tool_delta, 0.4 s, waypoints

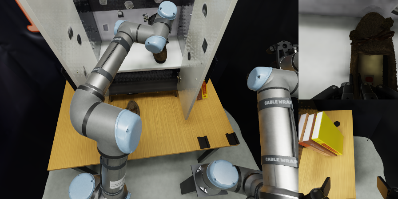R 493 574 496, -6 89 46, 99 1 12, 87. L 18 605 750, -15 91 39, 97 7 22, 11. Camera 987, -2 84 55, 100 2 0

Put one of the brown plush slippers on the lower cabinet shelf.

R500500500500500500496 L500500500500500500494
